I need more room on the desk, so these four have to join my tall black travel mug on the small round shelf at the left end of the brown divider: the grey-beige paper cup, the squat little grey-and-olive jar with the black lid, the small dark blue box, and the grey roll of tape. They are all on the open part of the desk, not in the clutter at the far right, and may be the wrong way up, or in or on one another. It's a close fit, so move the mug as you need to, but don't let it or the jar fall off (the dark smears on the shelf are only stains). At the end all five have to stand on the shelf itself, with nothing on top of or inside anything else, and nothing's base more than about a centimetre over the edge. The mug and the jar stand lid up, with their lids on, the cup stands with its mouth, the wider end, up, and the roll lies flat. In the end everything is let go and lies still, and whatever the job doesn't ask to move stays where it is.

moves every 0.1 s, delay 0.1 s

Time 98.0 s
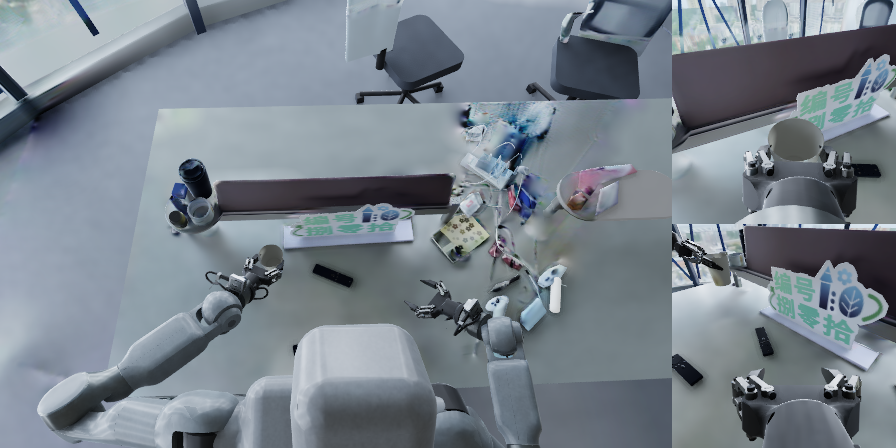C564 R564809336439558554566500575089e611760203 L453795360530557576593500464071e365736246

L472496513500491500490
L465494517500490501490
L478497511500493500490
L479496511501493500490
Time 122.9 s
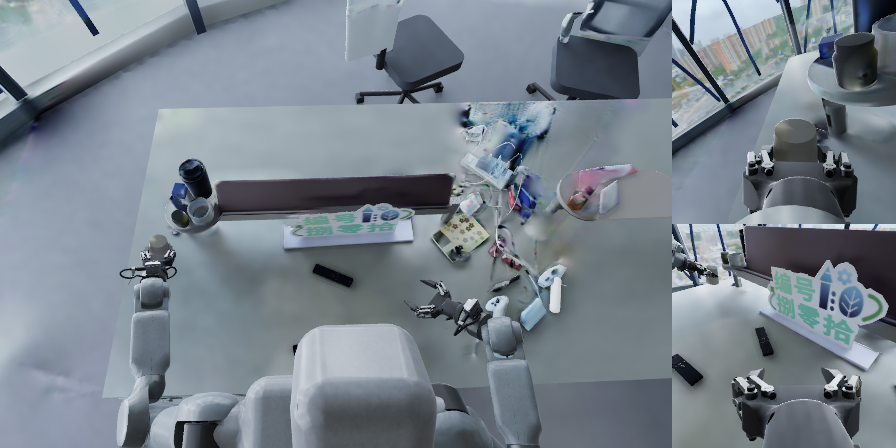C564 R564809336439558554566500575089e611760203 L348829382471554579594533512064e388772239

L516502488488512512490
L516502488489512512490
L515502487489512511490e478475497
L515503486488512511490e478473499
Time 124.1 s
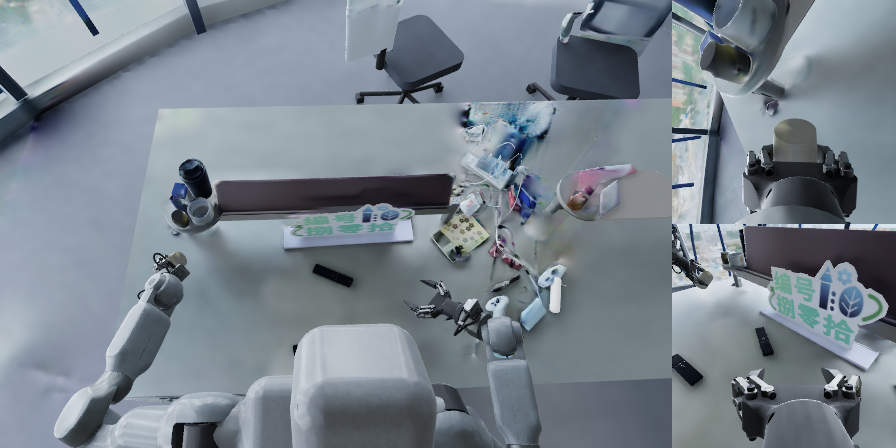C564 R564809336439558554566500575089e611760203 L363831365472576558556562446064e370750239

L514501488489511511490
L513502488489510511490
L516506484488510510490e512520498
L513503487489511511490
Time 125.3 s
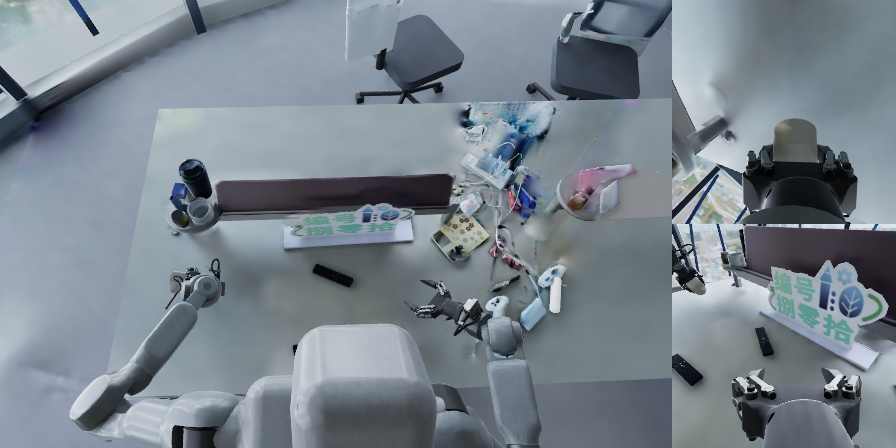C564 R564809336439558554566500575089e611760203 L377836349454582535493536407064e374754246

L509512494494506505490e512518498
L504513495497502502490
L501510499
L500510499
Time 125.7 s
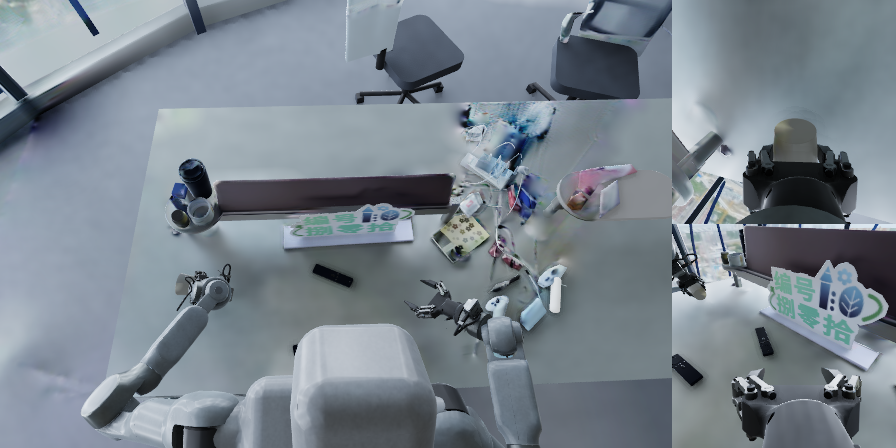C564 R564809336439558554566500575089e611760203 L379840348453581534486531406064e377759246

L501509499e509513496
L501507499e510514494
L501508498
L499506500
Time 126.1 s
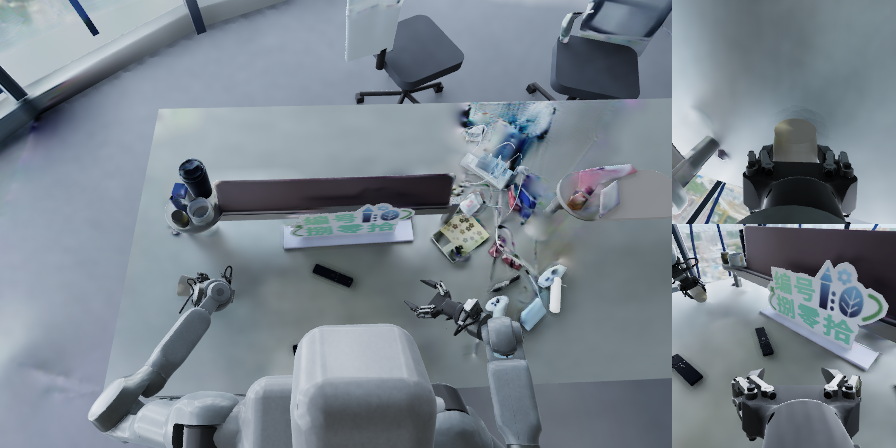C564 R564809336439558554566500575089e611760203 L380842348453582534486531406064e379762245

L500507500
L501506500e509511496
L500504499499500501526e508510496
L501502498499500500526
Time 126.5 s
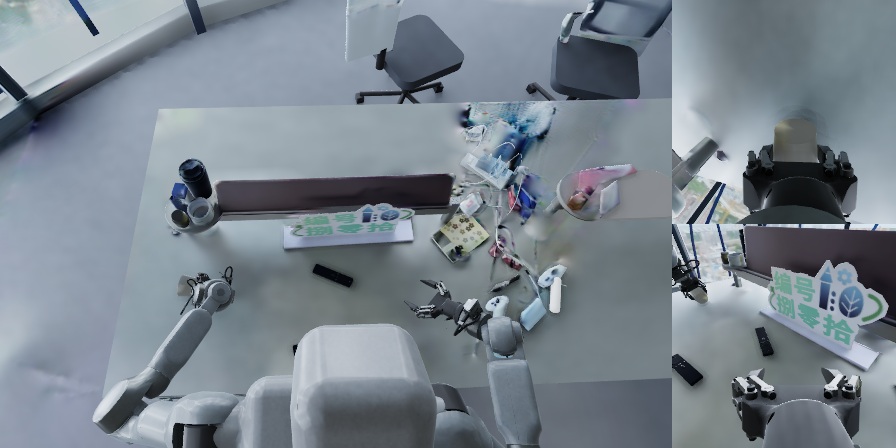C564 R564809336439558554566500575089e611760203 L380844348453581534486531406068e381764244

L499500500500500500520
L500501500500500500506
hold
hold
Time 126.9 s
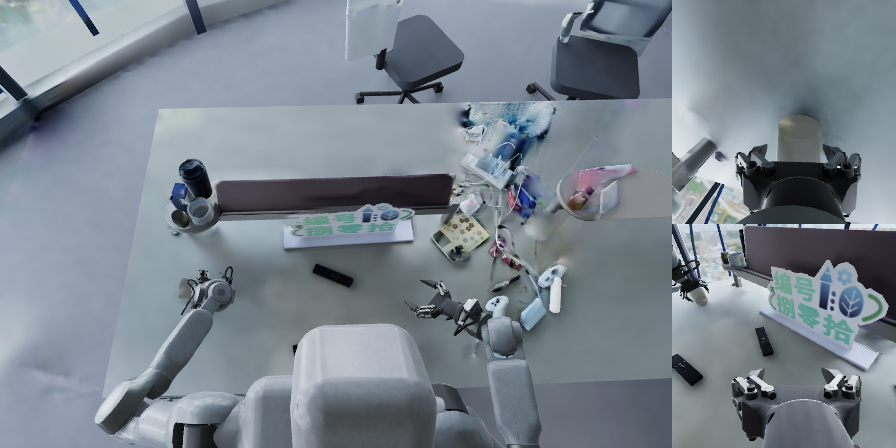C564 R564809336439558554566500575089e611760203 L380844348453581534486531406088e381765244

hold
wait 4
L500499500498502493500
L500499500497504485500
L493494501498504484500
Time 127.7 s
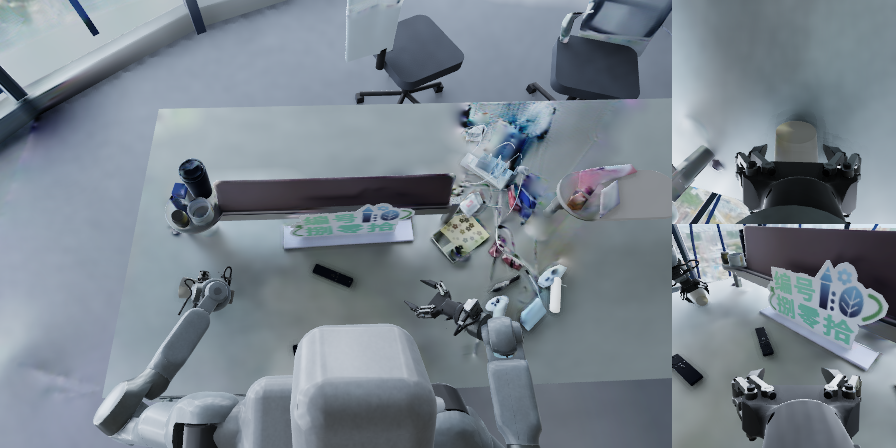C564 R564809336439558554566500575089e611760203 L381845348464587533486529405088e380763243

L495496500497505484500
L495498500496505484500
L493497500497504484500
L493498500497503484500
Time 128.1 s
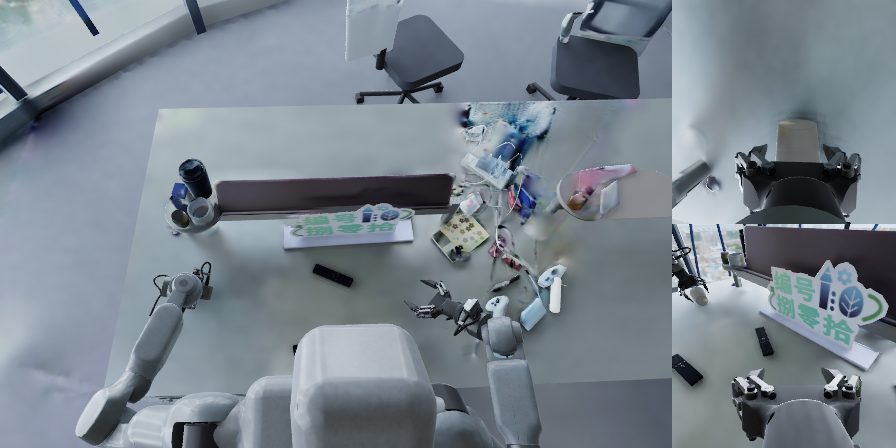C564 R564809336439558554566500575089e611760203 L382844348490595530485529405088e375757240

L493499499496503484500
L493498501497504483500
L491497502497504484500
L491499501497503484500
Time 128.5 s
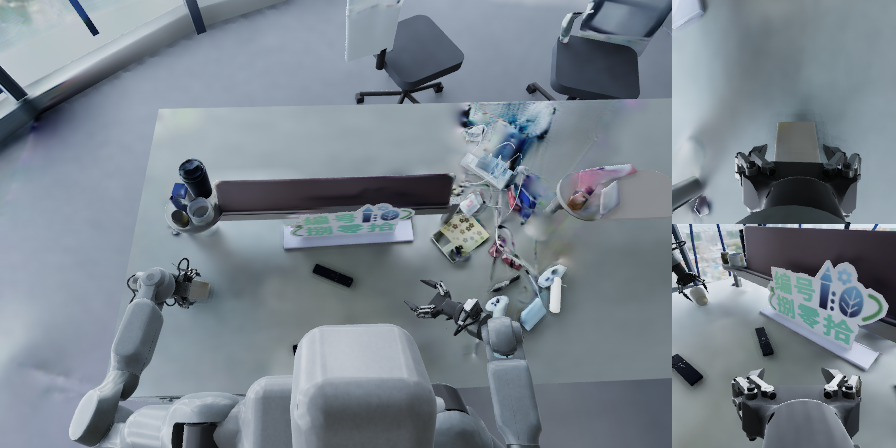C564 R564809336439558554566500575089e611760203 L381845347516596525485527405088e374755242

L494499502497503483500
L494501501496503483500
L495501502496503483500
L495501501498501491467
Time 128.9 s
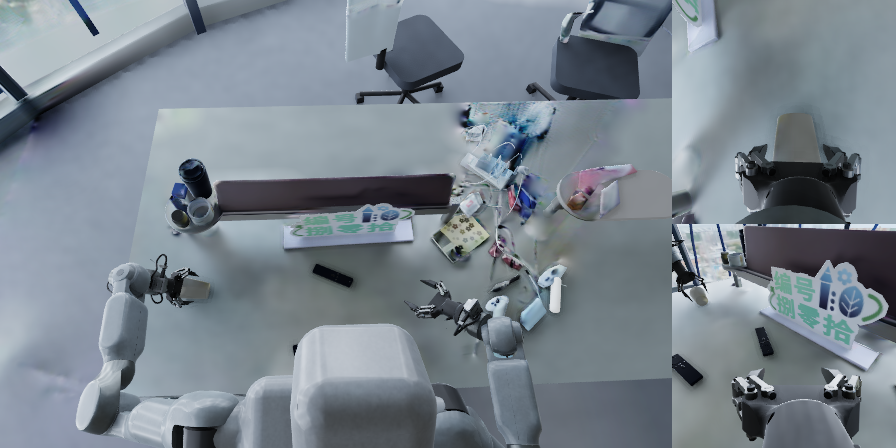C564 R564809336439558554566500575089e611760203 L381845347541589518485526405088e375756248

L495500502499499498467e498496506
L499499501500500500477e497495502
L498499501500500500488
L498498501500500500488
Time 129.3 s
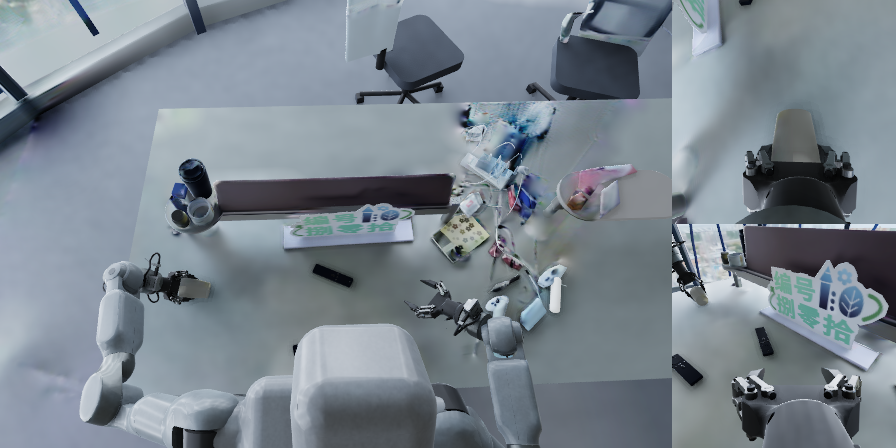C564 R564809336439558554566500575089e611760203 L380845347543589517486525404068e376756251

L499498501500500500488
L500490501
L500483501
L499472500
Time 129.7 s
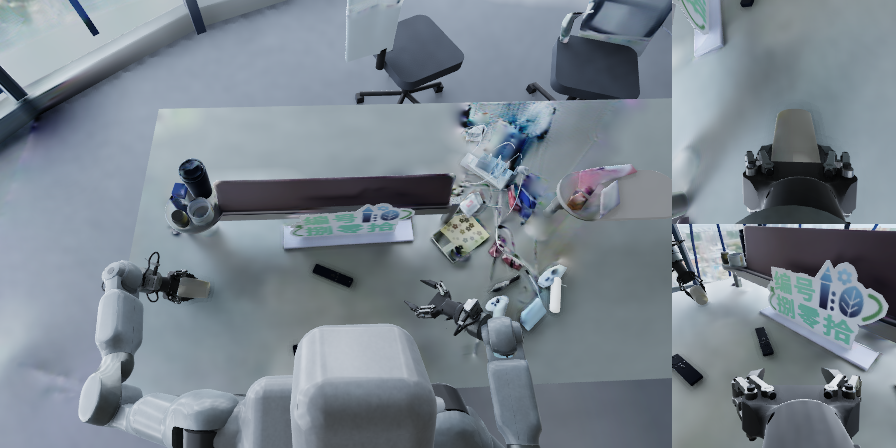C564 R564809336439558554566500575089e611760203 L380842347543589517486525404068e374754251

L500466499e484475493
L499458500e481468492
L499454500
L501452501
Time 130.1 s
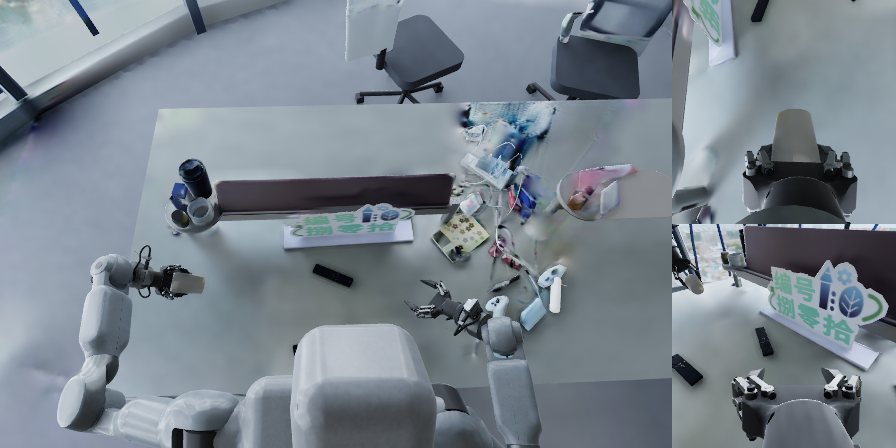C564 R564809336439558554566500575089e611760203 L379826347543589517486525404068e369745248

L501451502
L500450502e487467495
L501450502e487465496
L499471500
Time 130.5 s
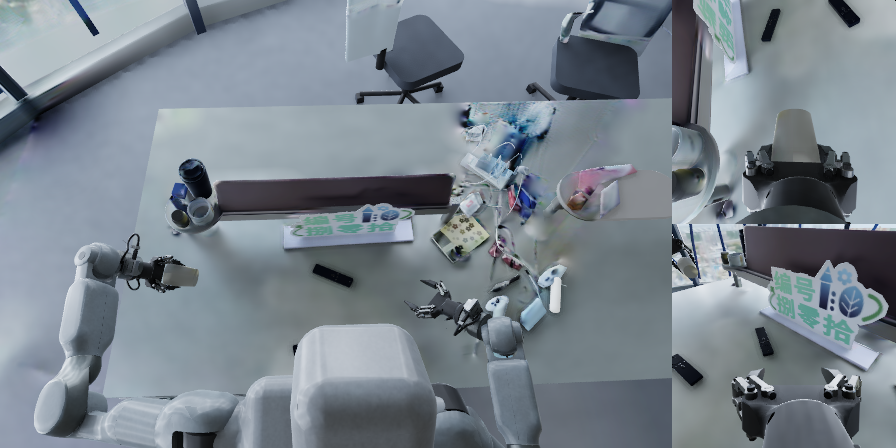C564 R564809336439558554566500575089e611760203 L379805347543589517486525404068e365736246

L501492500
L502502498
hold
hold
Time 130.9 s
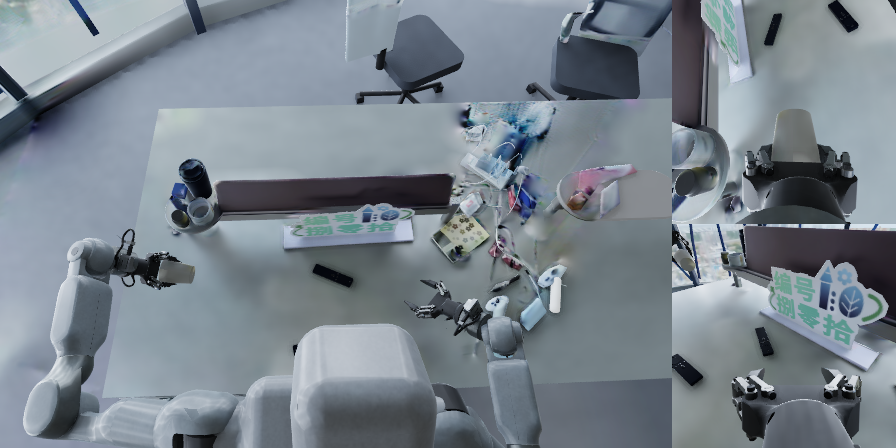C564 R564809336439558554566500575089e611760203 L379803347543589517486525404068e363732246

hold
L500502500e500500500
L497504503501500502490e500501500
L491507506502500505490e501503501
L488510509502500508490e502505503
L485512512503501509490e502506504
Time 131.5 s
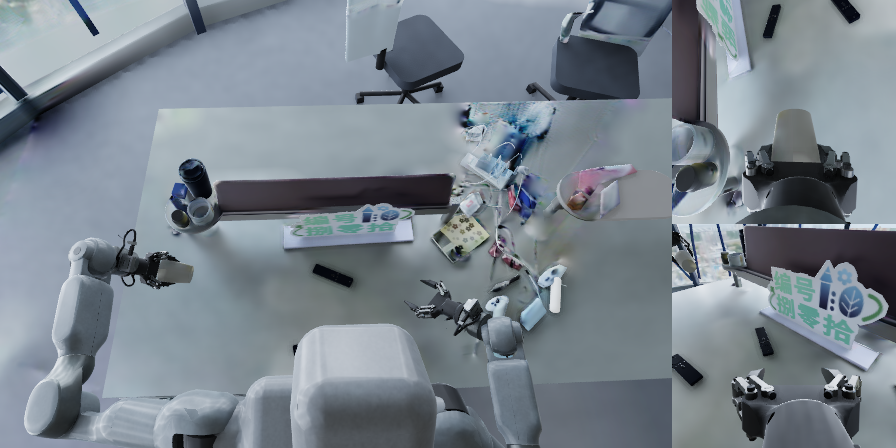C564 R564809336439558554566500575089e611760203 L376806349536591519484526405068e364733247

L483513515504501511490e503507506
L478513517505501513490e503508506
L477513520505502514490e504509507
L475511523506503515490e505509509
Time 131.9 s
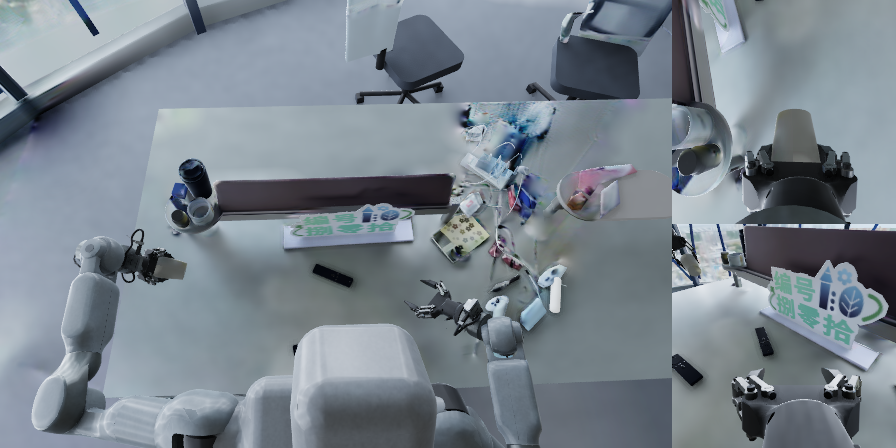C564 R564809336439558554566500575089e611760203 L367812356519595524477528407068e365736249

L473508526507503516490e505510510
L473505527507504518490e506510510
L475501530507505518490e506510511
L477497532507506518490e507510512
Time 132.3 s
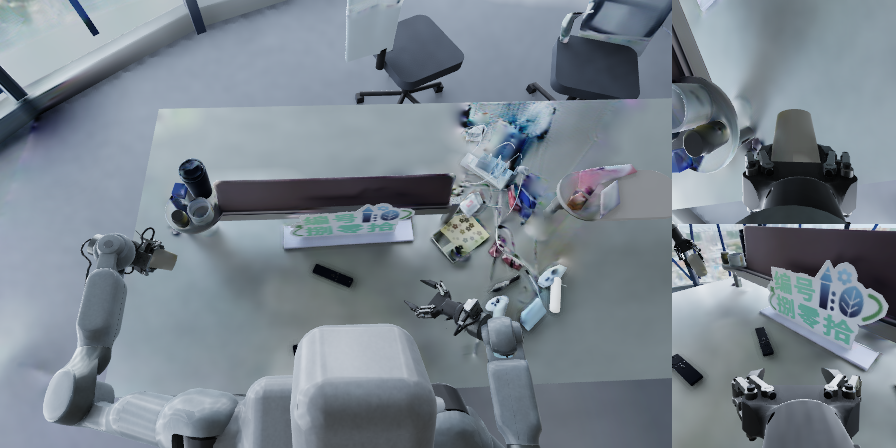C564 R564809336439558554566500575089e611760203 L354814367495594533464529411068e367740253

L477493534508507519490e507510512
L480490535508508519490e507510511
L485487535508508519490e507509512
L489483536508509519490e507509512
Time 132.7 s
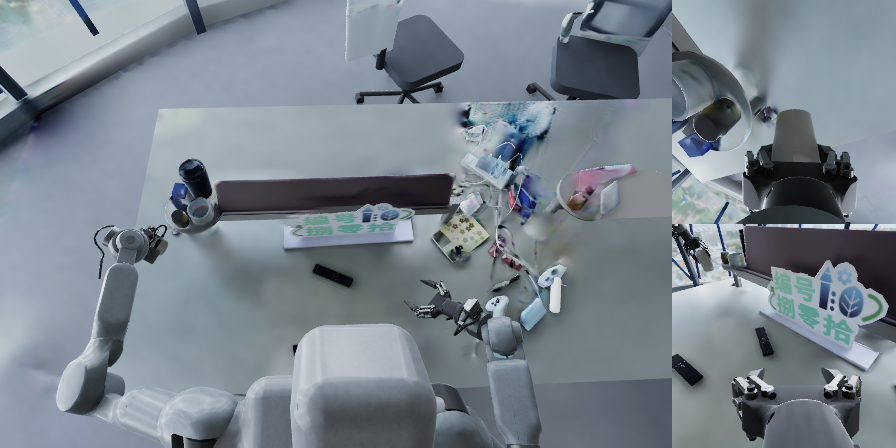C564 R564809336439558554566500575089e611760203 L345809381472585545446525420068e370744258

L493480535507509518490e508508512
L496478535507509517490e508508512
L499477533507509517490e507507511
L503477531506509516490e507506510
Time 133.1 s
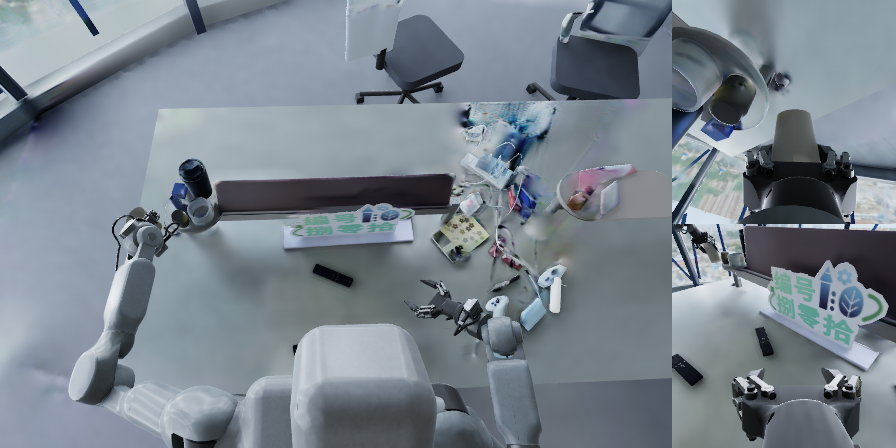C564 R564809336439558554566500575089e611760203 L342800396458570558430516430068e373747263

L506478529505509514490e507506510
L507479526504508513490e506505509
L507481521503507512490e505504508
L508484519503507510490e505503506
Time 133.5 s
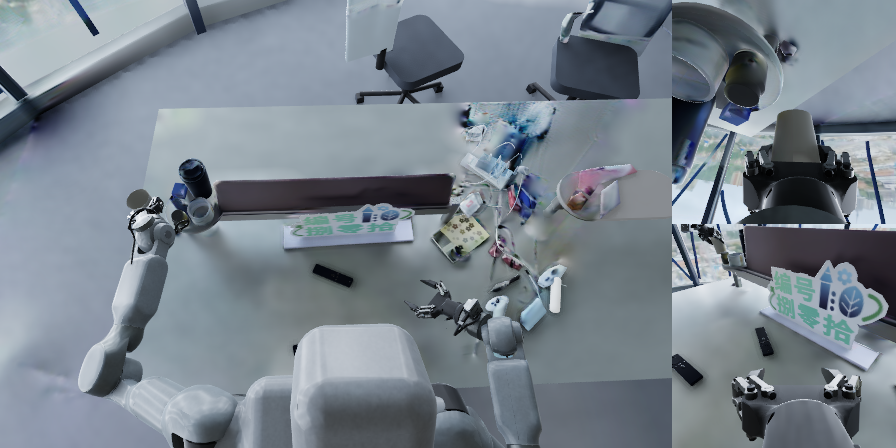C564 R564809336439558554566500575089e611760203 L345791406452557567420505440068e375749266

L507487515503505507490e504503505
L505491510502503505490e503502504
L504494507501502503490e502501503
L502498503e501500501
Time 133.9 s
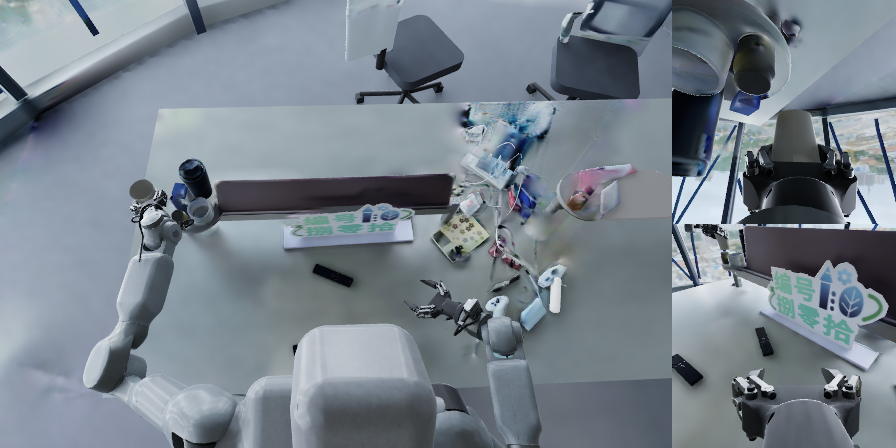C564 R564809336439558554566500575089e611760203 L347786411452551571417500444068e377750268

hold
hold
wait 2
L513505502
L527510505
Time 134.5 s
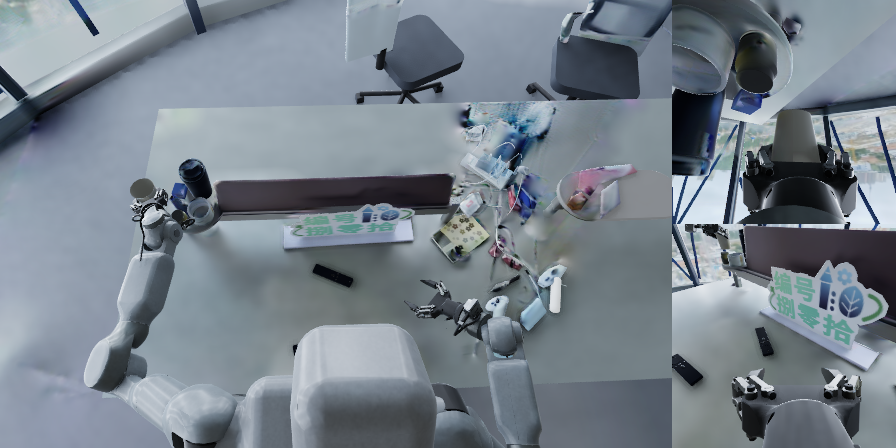C564 R564809336439558554566500575089e611760203 L348787411451550571417500444068e378751269

L531511506
L523515503
L515518501
L512522500
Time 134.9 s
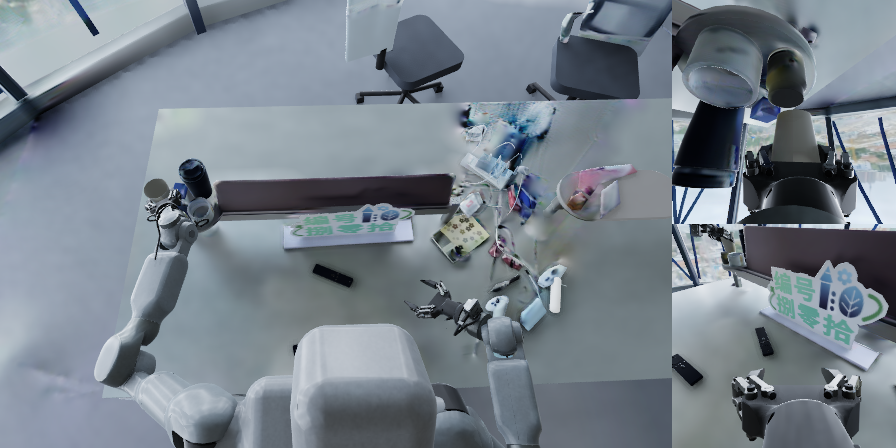C564 R564809336439558554566500575089e611760203 L358792414452550572417500445068e381754271

L505520499
L500515499
L500513499
L500508499500500500522
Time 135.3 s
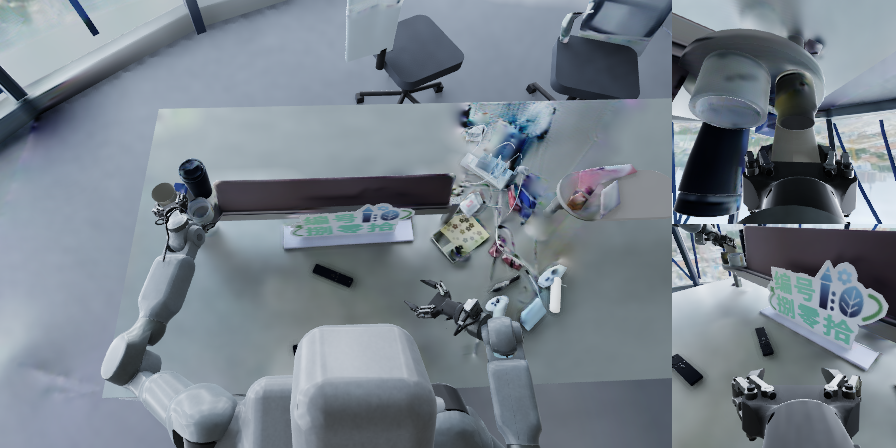C564 R564809336439558554566500575089e611760203 L360798414452550572417500444068e382756272

L500504499500500500522
L501502499500500500517
L501502499499500500505
L501502499
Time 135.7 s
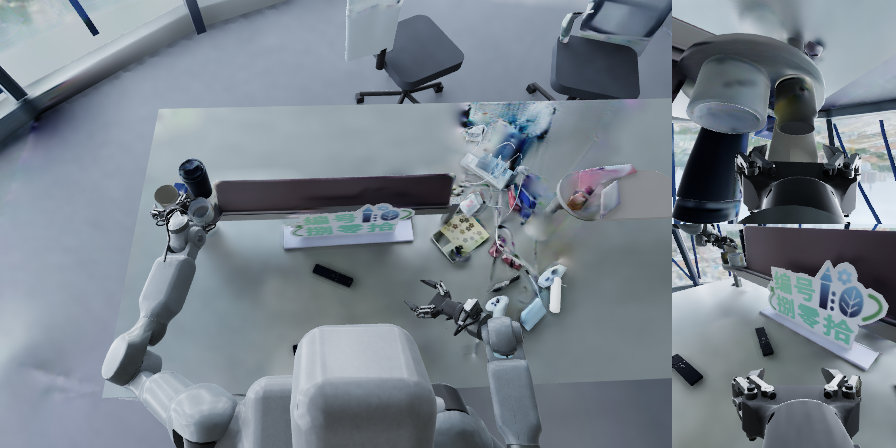C564 R564809336439558554566500575089e611760203 L360799413452551572417500444088e383757271

hold
hold
L504496494
L507492489
L512485481
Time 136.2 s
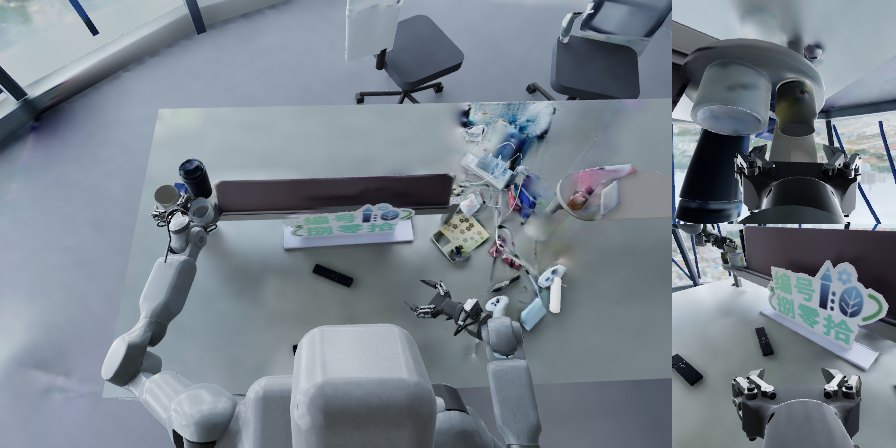C564 R564809336439558554566500575089e611760203 L361798411452551571417500444088e381756269

L515481475
L521472473
L522465471
L518455477
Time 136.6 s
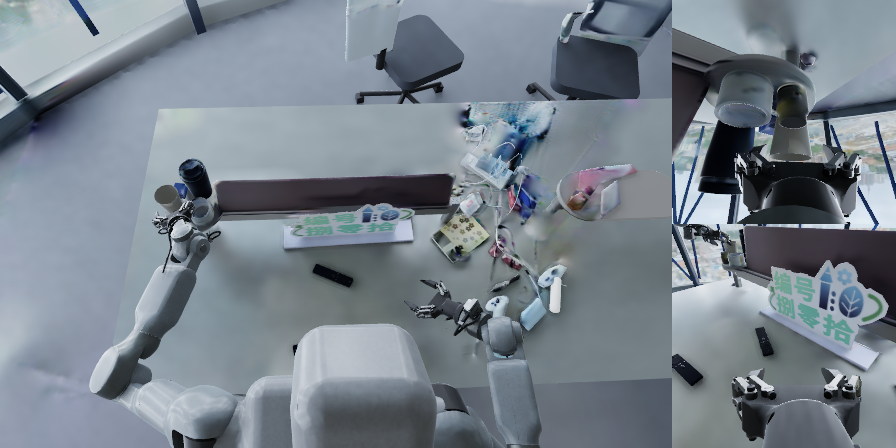C564 R564809336439558554566500575089e611760203 L368788400451551571417499444088e377754263

L514450483
L508466493
L503485500
hold
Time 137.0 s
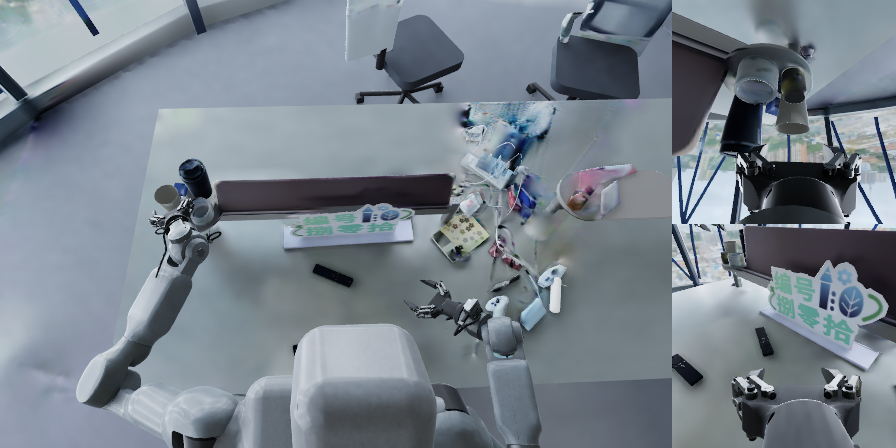C564 R564809336439558554566500575089e611760203 L372776396452551571417500444088e374751260

hold
hold
hold
hold
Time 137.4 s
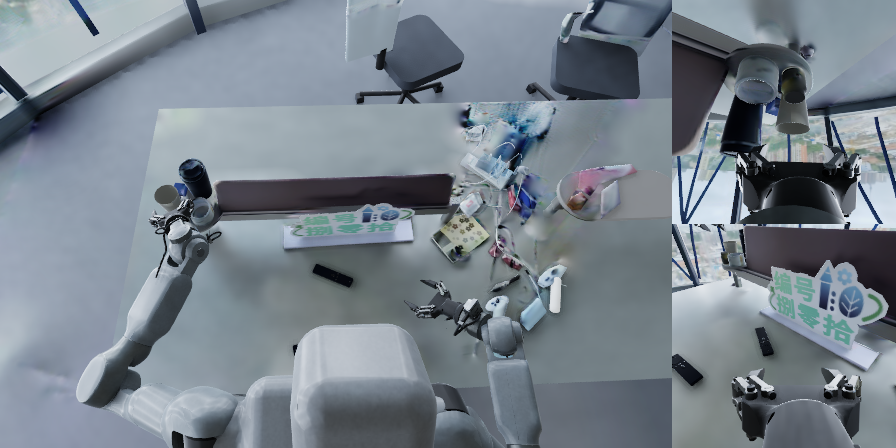C564 R564809336439558554566500575089e611760203 L372776396452551571417500444088e374751260

hold
hold
hold
hold
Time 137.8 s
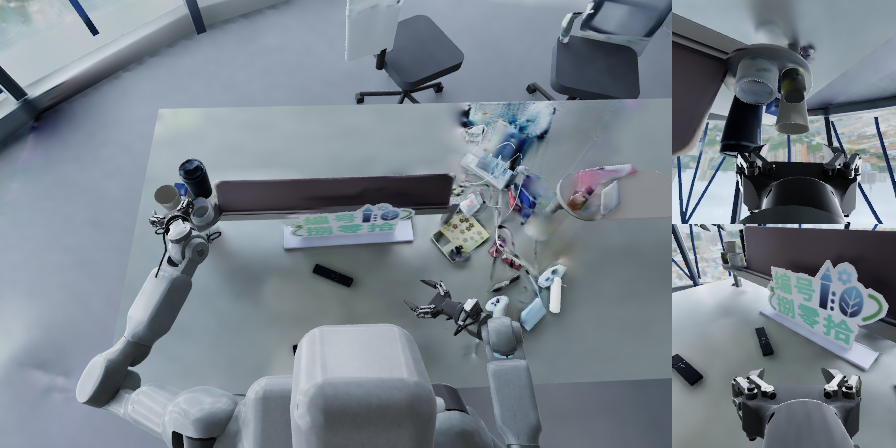C564 R564809336439558554566500575089e611760203 L371776396452551571417500444088e374751260

hold
hold
hold
hold
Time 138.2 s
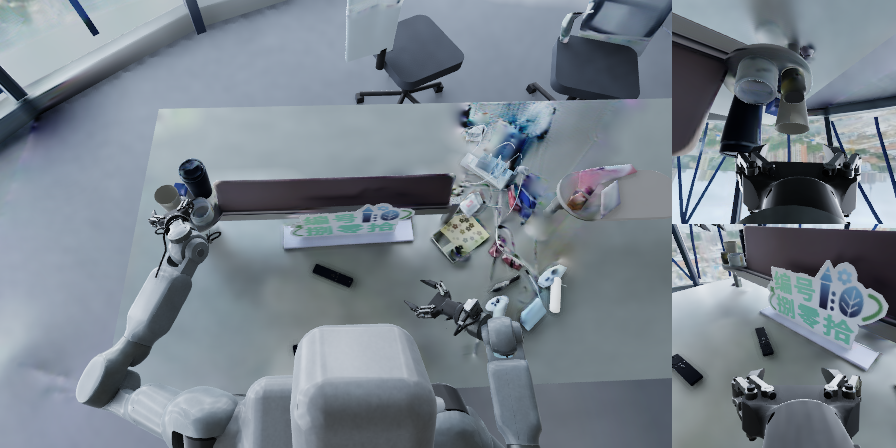C564 R564809336439558554566500575089e611760203 L371776396452551571417500444088e374751260

done
